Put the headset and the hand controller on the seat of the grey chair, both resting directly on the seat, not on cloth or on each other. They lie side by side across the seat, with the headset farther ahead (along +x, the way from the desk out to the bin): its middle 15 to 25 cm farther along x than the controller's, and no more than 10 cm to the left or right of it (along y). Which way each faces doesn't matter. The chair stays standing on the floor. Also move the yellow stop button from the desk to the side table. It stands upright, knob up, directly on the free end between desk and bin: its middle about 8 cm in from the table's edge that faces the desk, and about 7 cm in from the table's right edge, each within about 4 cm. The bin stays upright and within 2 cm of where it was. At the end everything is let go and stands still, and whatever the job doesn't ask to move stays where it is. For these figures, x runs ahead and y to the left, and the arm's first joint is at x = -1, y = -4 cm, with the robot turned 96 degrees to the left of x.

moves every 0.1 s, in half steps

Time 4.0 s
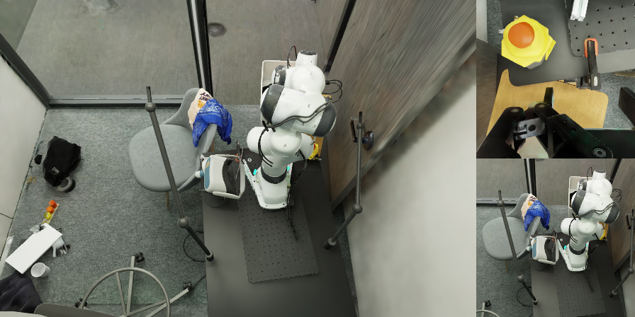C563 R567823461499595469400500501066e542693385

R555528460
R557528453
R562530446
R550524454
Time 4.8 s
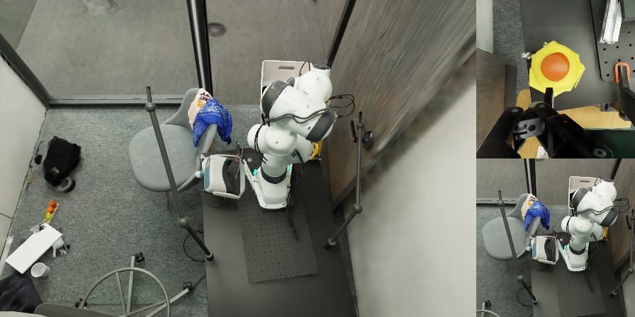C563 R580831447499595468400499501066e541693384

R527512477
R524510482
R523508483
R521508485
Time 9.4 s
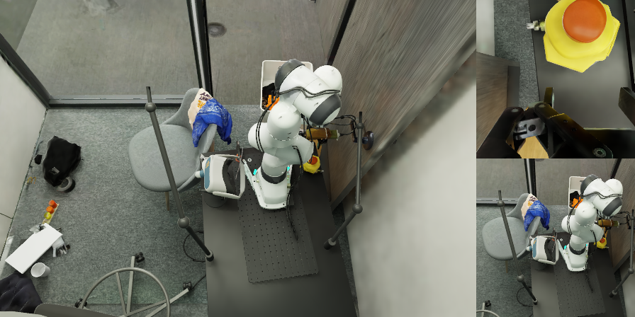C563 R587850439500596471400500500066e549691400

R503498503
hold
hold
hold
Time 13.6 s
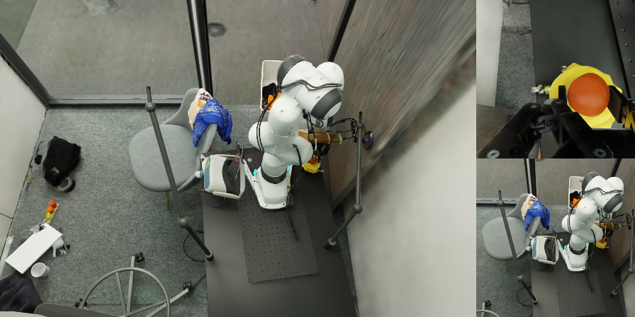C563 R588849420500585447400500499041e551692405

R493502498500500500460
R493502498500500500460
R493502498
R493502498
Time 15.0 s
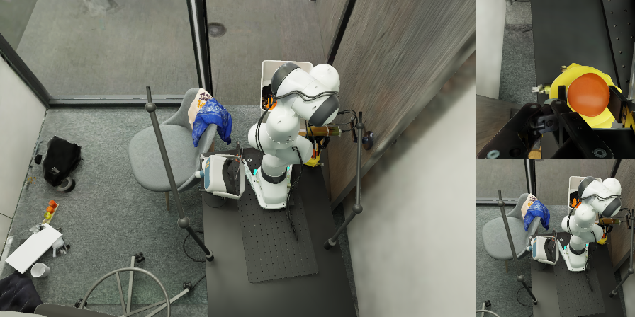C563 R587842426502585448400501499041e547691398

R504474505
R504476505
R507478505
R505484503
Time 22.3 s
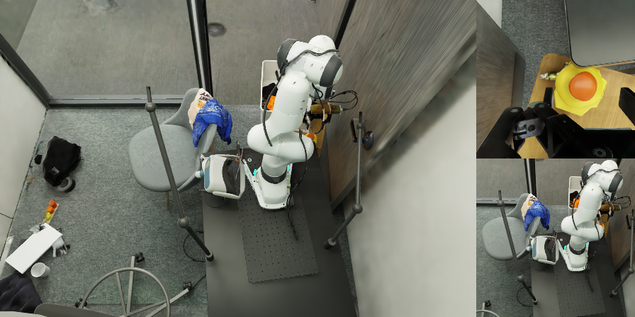C563 R597857471500592460400500499067e556701438

R449372483500486506479
R422388480497476508488
R398388480495464510500
R389404485495460510500
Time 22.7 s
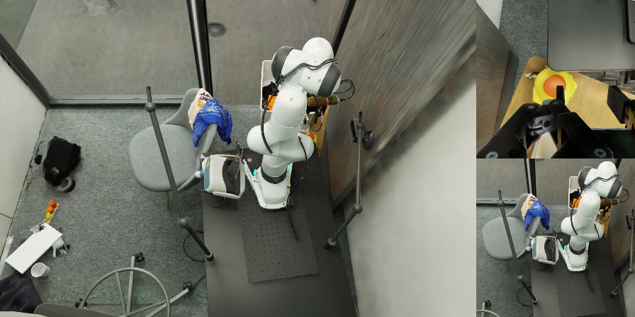C563 R585840470501592460401495486045e550694421

R392418482497460508500
R404432480497462508500
R411442479497464508500
R412444481495466510500
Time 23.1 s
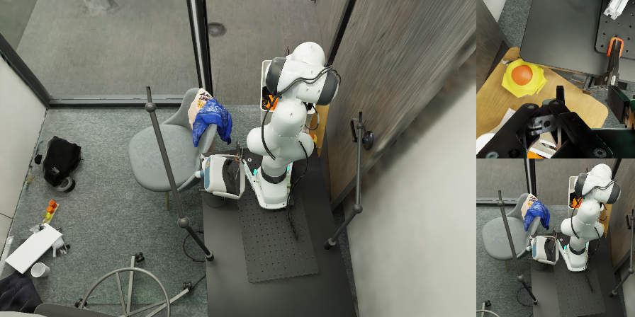C563 R571832470506591459406491466045e546691410

R412446483496468511500
R406446486496468511500
R403446486496468511500
R403448486496468511500
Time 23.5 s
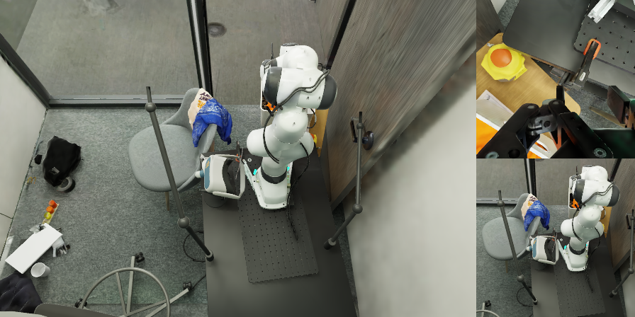C563 R558826469510591459414487450045e544691403

R403448486496468511500
R405446484495468512500
R408448485495468512500
R406448483495468512500
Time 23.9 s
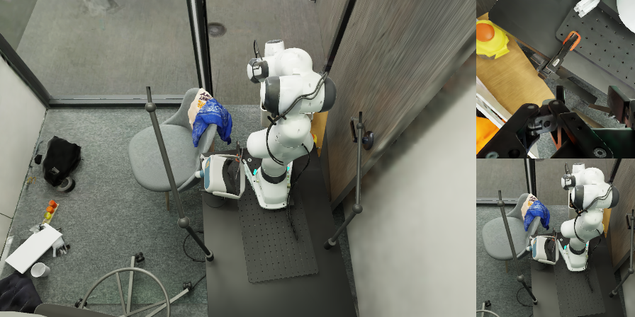C563 R544821469512591460425482436045e543691398

R406448483495466512500
R412448483496468511500
R411448479496466511500
R410450475495466512500
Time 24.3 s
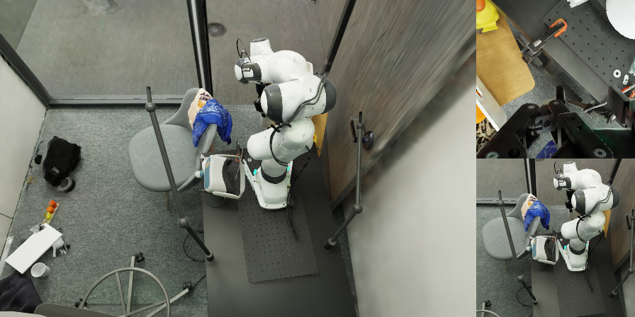C563 R532817467515591461437478425045e543691394

R417454474494468511500
R417458465494468511500
R418460457494466511500
R427464458495468510500
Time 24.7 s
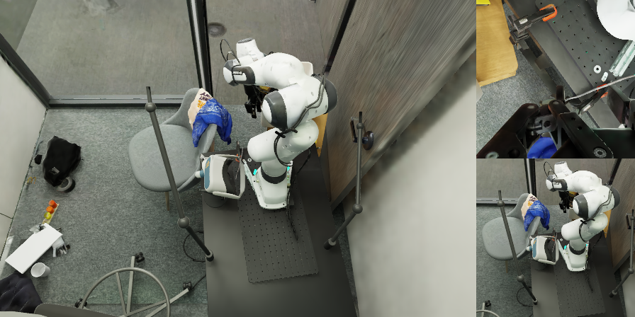C563 R519813463517591463455474415045e544692391

R429470445495468510500
R433476434495468510500
R440480427495468510500
R449488417495470510500
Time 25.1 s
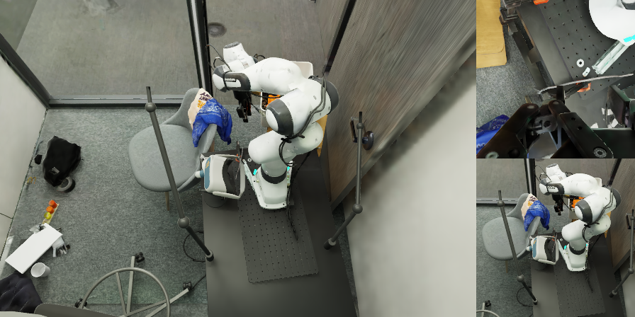C563 R508812456520591464472470409045e546693388

R456494409495470510500
R461500402495472510500
R476498423498480507500
R479500423498480507500
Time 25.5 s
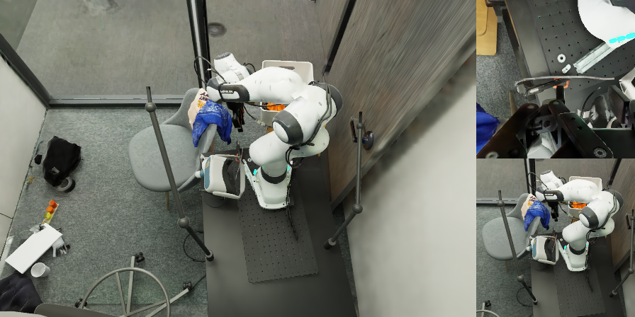C563 R502813444522591465486468406045e549694383

R478502419498480507500
R474506412498478510500
R480504425498482507500
R484504435501484507500
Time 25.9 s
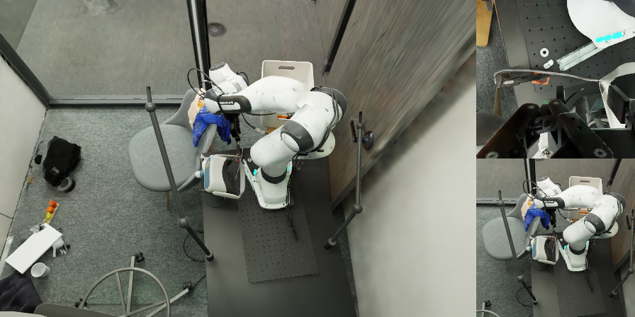C563 R499815433523591466497466406045e554696378

R486502446501486507500
R485502449501488507500
R486502456501490507500
R487502464501492504500
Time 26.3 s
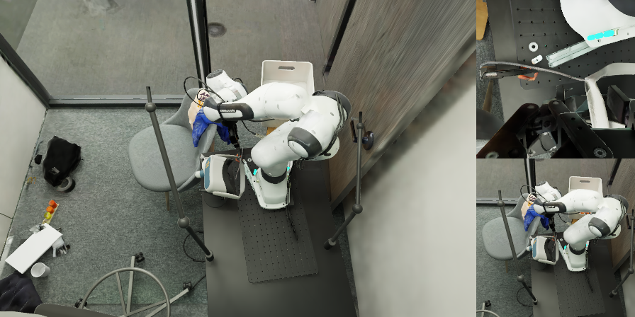C563 R497816426524591467505465406045e558698376

R488502471501494504500
R489500475501496504500
R488500476501496504500
R489500478502496506500
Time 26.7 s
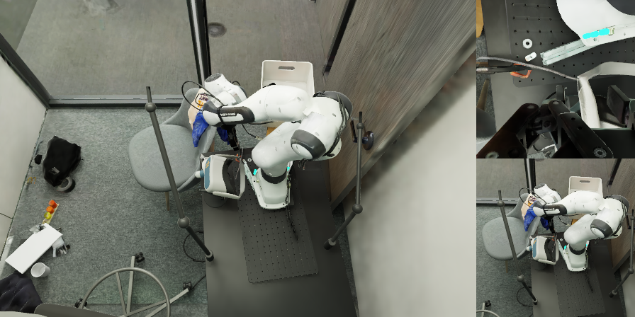C563 R496817423524591467508465407045e559698376

R489502478502496506500
R490500482502498506500
R492500488e503512473
R492498494e499510474
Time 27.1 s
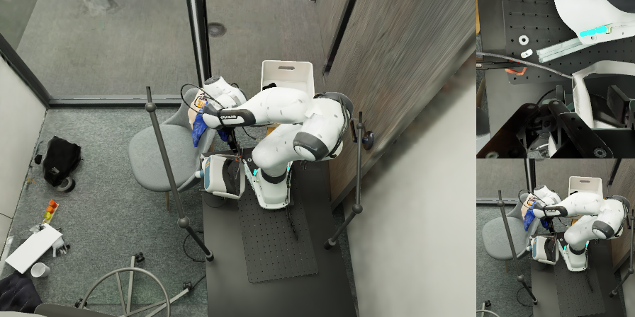C563 R496817421524591468510465407045e560699375

R495498497
R494498500
R496498501
R497498503
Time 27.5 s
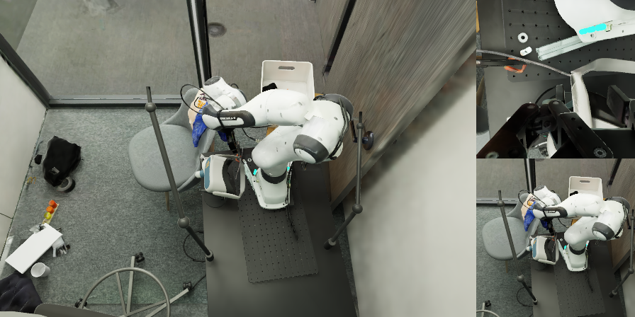C563 R495817420523592468510465407045e560699374

hold
hold
hold
hold
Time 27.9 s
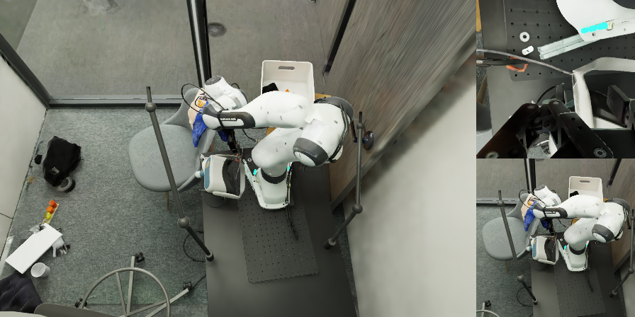C563 R495817421522592469510466406045e560700372

hold
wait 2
R502522490499498498500
R504538480499496498500
R504542480
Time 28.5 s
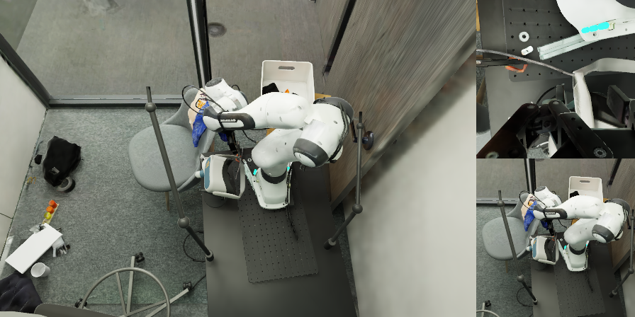C563 R495819420522592469510466406045e560700372

R506544479
R503542482
R503538482
R500528484
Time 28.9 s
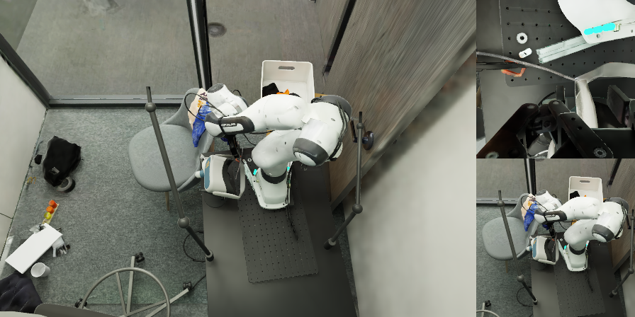C563 R497825418522593469511466406045e560699372

R500524487
R498522489
R500522487
R498524486
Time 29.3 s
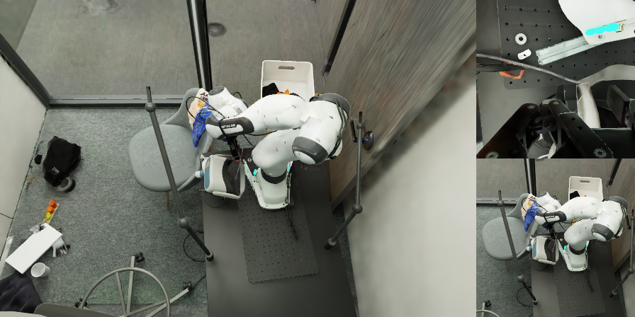C563 R498828417522593469511466406045e559699373

R500524484
R498522486e464496486
R499516490
R500510497
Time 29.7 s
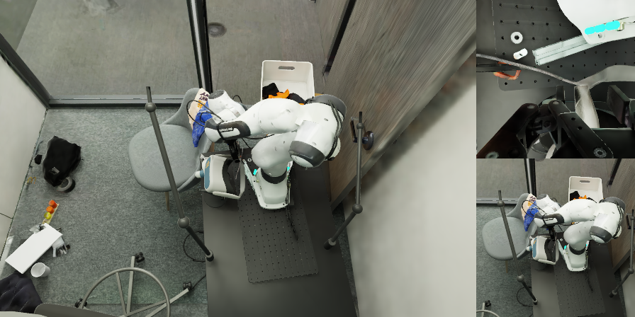C563 R498830415523592469511466407045e556699371

R500504500
Re496494511
Re500494516
Re500494516
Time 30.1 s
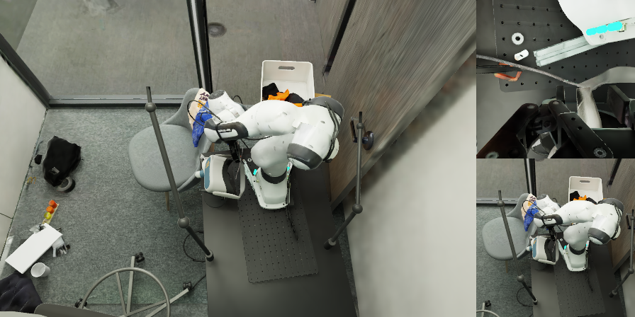C563 R498831416523592469511466407045e554699370

Re502494517
Re502494517
Re502494517
Re502494517
Re502494517
R499498498499498498460
R499500498499498498460
R499500498499500498460
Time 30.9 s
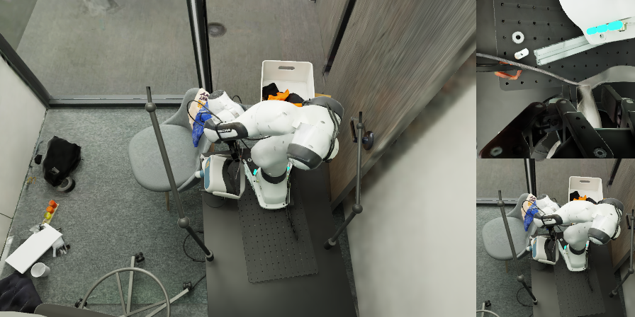C563 R497831415523592469512466407029e554699370

R500500497499500498467
R502500499499500498476
R503500500499500498481
R503500500500500500482
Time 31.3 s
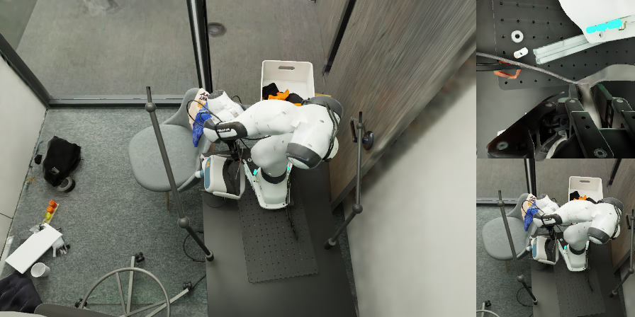C563 R497831415523592469512466407019e553699370

R503500500500498500482
Re503500500
Re505500503
hold
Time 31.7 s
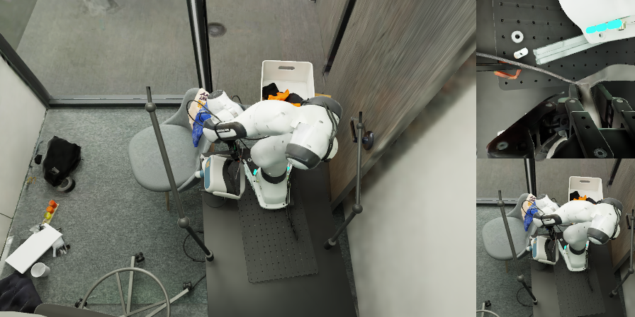C563 R497831415523592469512466407019e553699370

hold
R495462504
R488426508
R481388511
R473364521
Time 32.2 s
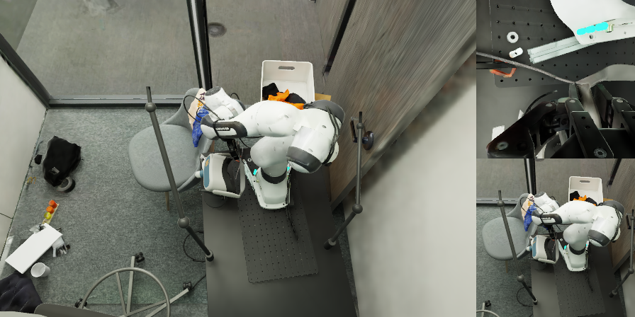C563 R497826415525591467512463408019e554700368

R476392521505502503490
R484426519505504503490
R495460512506504500490
R501476510504504499490
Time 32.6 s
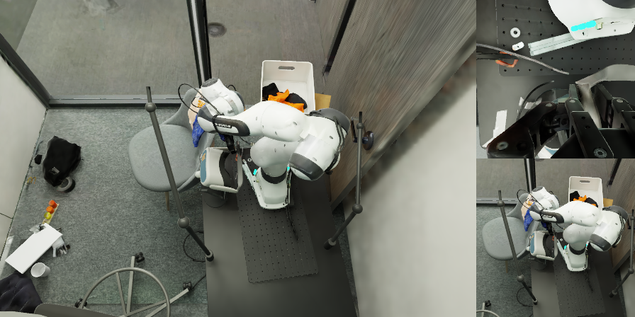C563 R494815416524592468514464408019e557703363

R499480508
R499480508
R497482505
R495486504
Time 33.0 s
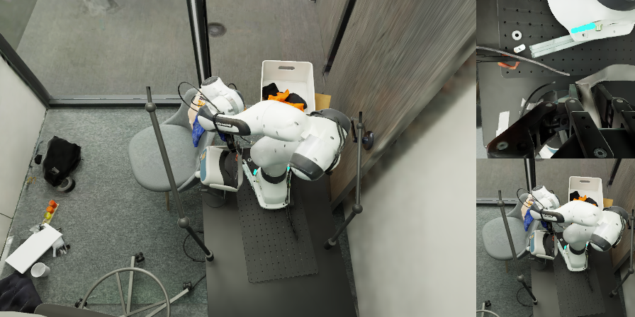C563 R494813417524592469512465407019e558704363

R496490501
R499496498
hold
hold
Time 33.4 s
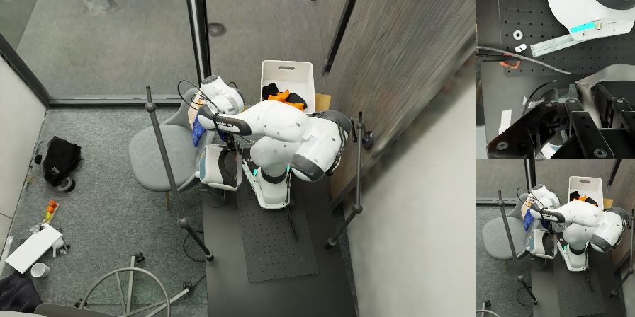C563 R494812418524592469512466407019e558704362

hold
hold
hold
hold
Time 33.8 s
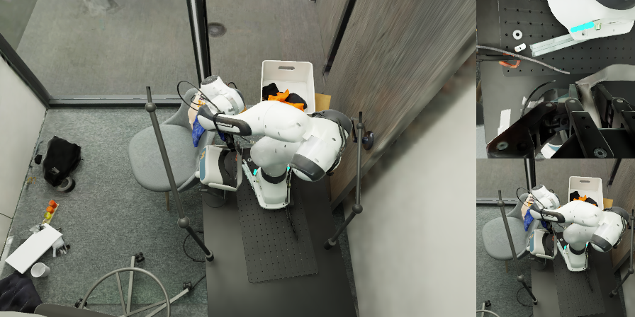C563 R494812417524592469512466407019e559704363

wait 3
R475500514500514500490
R448498529500526500490
R432496537498532501490
R410494549496538501490
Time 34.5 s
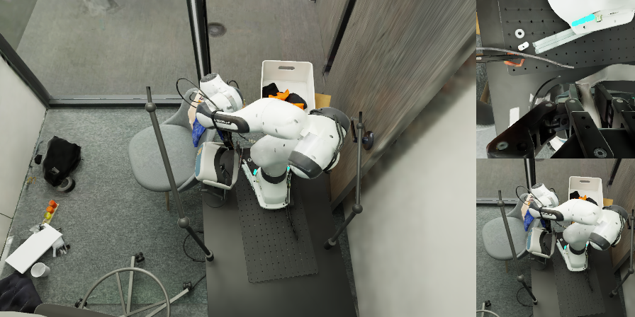C563 R490811420521593469502468405019e556702365

R397494552496542501490
R397496546494540502490
R390498544494540502490
R388498544494540502490
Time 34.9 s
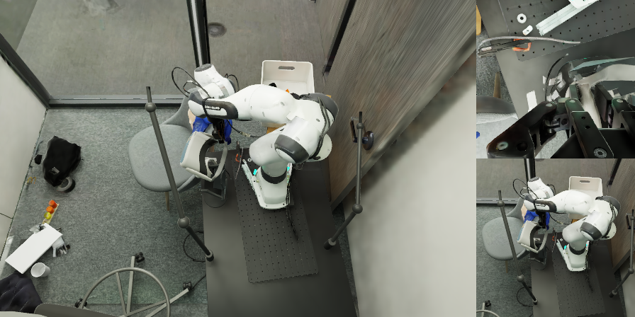C563 R480809427516593466483468407019e547697374

R393500542494538502490
R389500543494540502490
R386502543495542504490
R392502540495540504490
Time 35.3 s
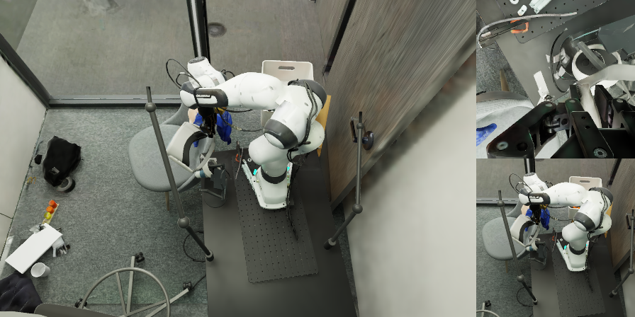C563 R470808433511592463467468411019e540693382

R389508540495540504490
R385514541495542504490
R389516537495538504490
R387524537494540505490
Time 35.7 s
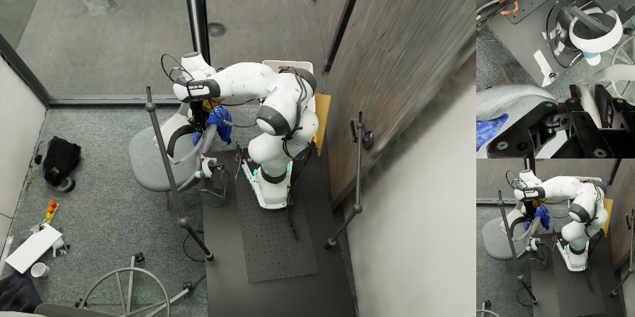C563 R457809439504592462448470420019e533692394

R383528535494540505490
R387530534494540505490
R384536531494540505490
R384542531494540505490
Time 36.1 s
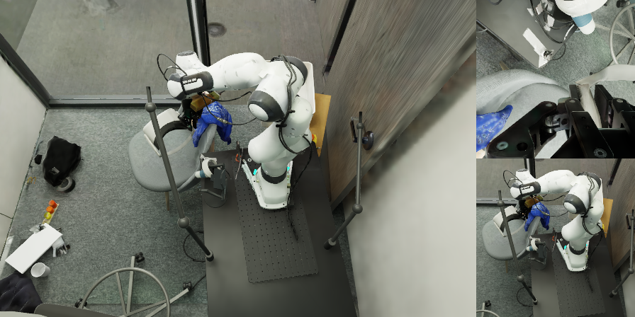C563 R445814444497592461434470432019e528692406

R384546531494540505490
R384550531494538505490
R387554531495538504490
R387556531495536504490
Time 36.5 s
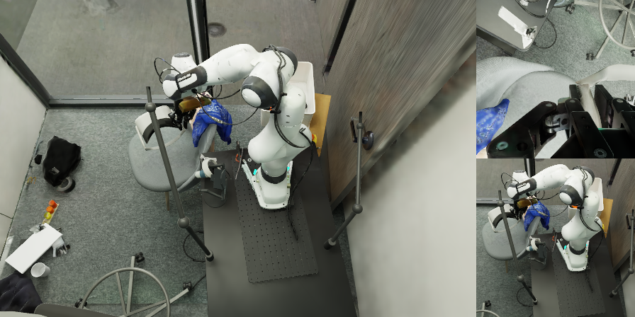C563 R433821449490591461421469447019e522694418

R409544523497526503490
R406544520498526504490
R402544521498528504490
R395550525500532503490
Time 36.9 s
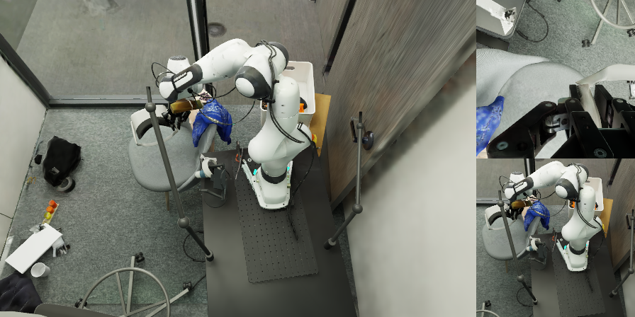C563 R424827452486591461415469458019e518698428

R411540519500526503490
R409544520500526503490
R406546523500530503490
R397550528500534503490
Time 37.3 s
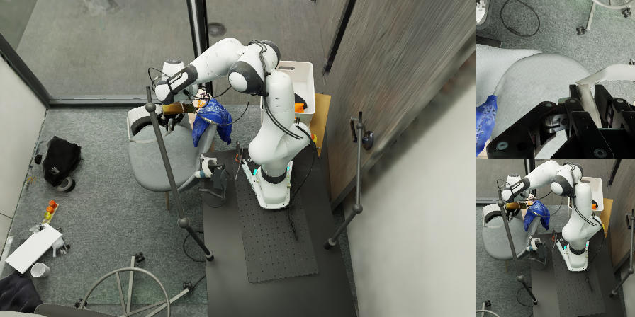C563 R414834456481591463408470473019e511704437

R413540519501526504490
R413546519500526506490
R412552520500530506490
R405558524500534503490
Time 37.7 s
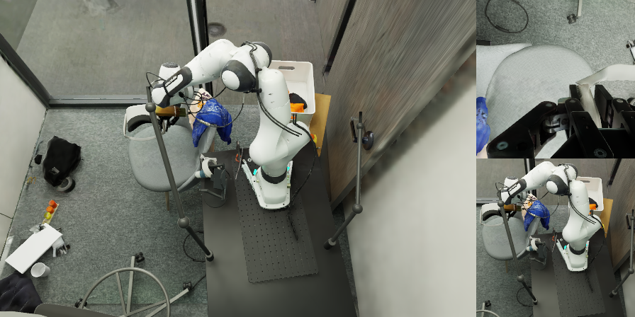C563 R405842459477591465405471487019e505710443

R402568524500538503490
R402574521498538504490
R405576518498538504490
R409578517498538504490
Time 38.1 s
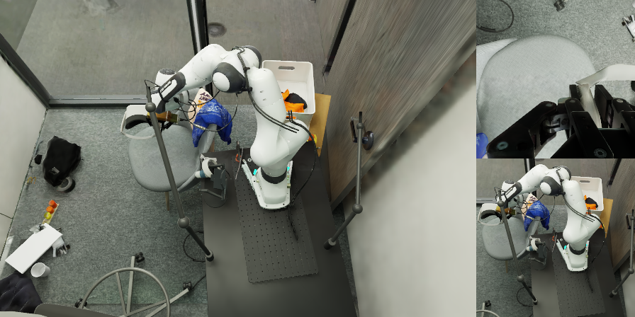C563 R396853462473591468404473504019e497719447

R414580516497540505490
R415580515497540505490
R421582513495542507490
R425586511495542507490
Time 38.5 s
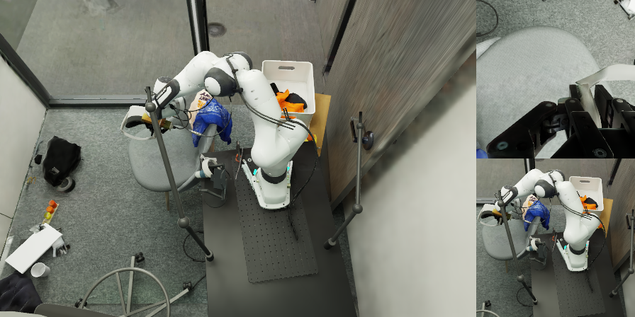C563 R388865465468591472406474522019e489729450

R428588509495542507490
R441564506498532507490
R446566504498532507490
R449568505498534507490
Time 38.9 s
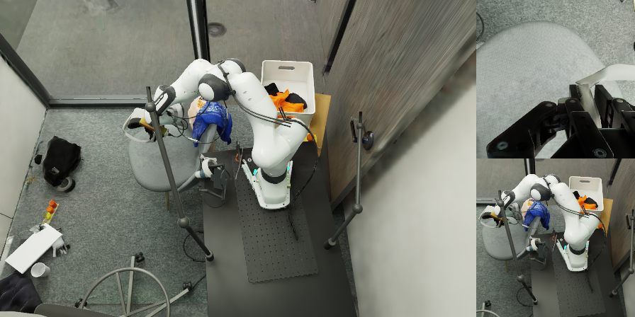C563 R384877466464590475411475537019e483739452

R450580506498538507490
R456566504498532507490
R460574503498532507490
R460580503498534507490
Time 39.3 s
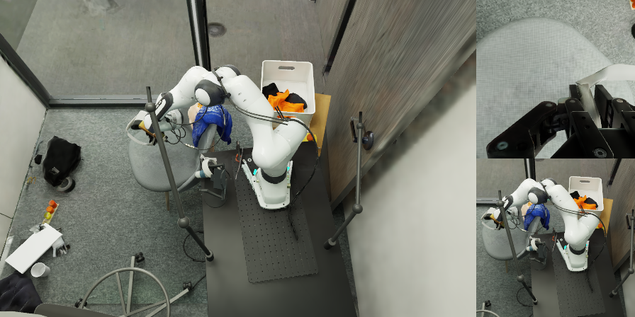C563 R381888467461590478417476550019e479748452

R459588504498538507490
R462574501498532507490
R462578501498534507490
R461582504497536505490
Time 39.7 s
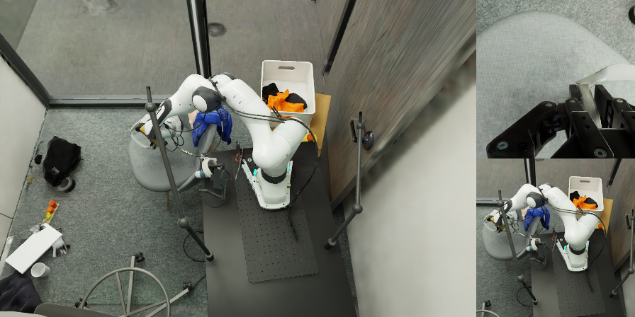C563 R379898467459589482423477559019e476757452

R460588506497540505490
R463574503498534507490
R466576503500534506490e483594483
R468572506500532506490
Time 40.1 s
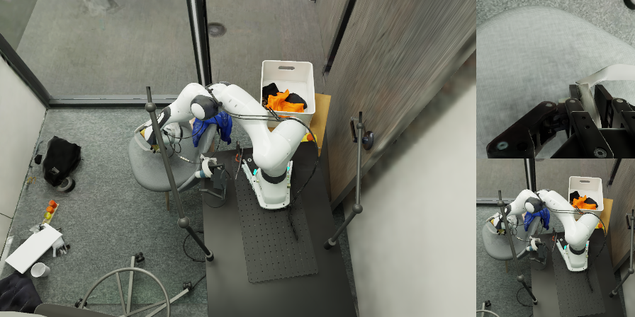C563 R376911467456589486433479571019e473770451

R470566505500530506490
R470560505501528507490
R474540504502522506490
R477532504502516506490
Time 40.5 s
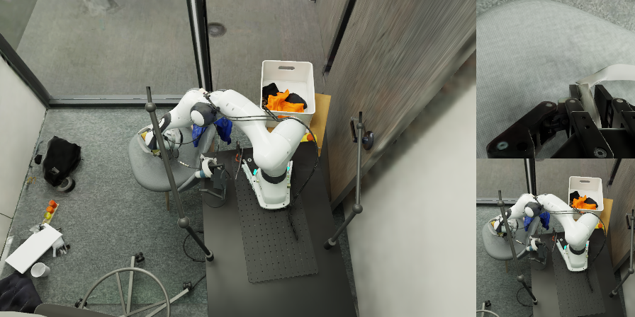C563 R375919468455588488440480577019e472779449

R480526501504512505490
R483524502504510505490
R486526502504510505490
R489526499504508505490
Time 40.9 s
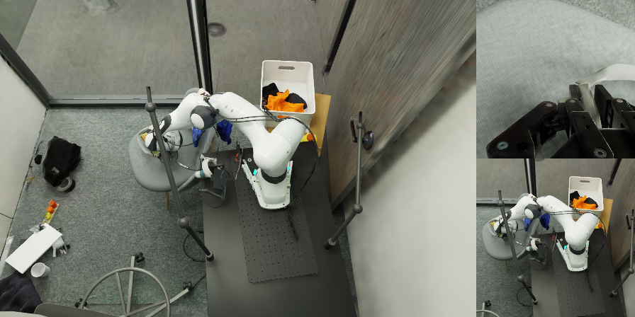C563 R374922468454588489441479578019e472783448

R490526501504508505490
R490526501504508505490
R489522499504508505490
R489516499503506503530
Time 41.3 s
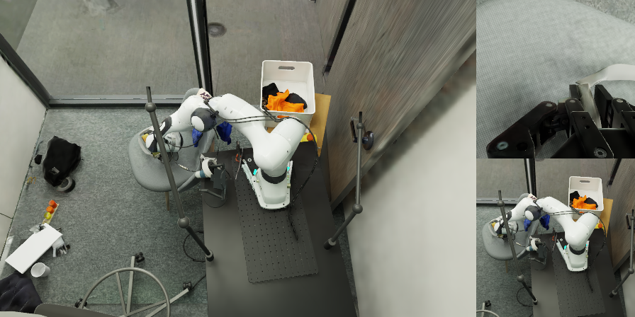C563 R374925468454588489442479579019e472786447

R490510498503506503530
R490506498503506503530
R496510493501506502521
R502516487501506502513
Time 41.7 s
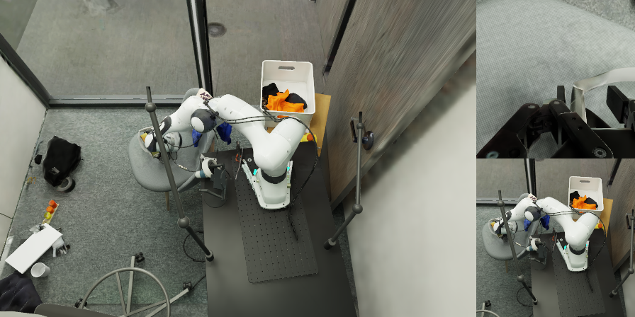C563 R372924469453588491443477579046e472787446

R505516488
R505514490
R503508495
hold
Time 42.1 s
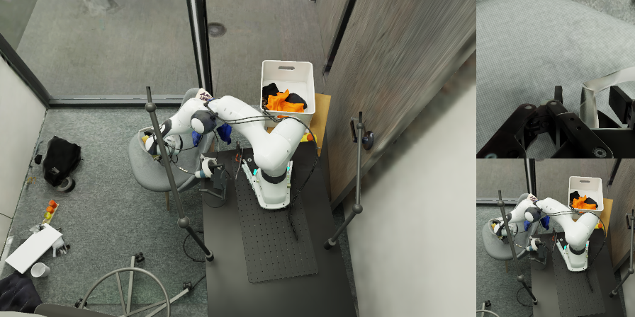C563 R373926468452588492444477580049e471788446

R498496501
R498496501
hold
hold
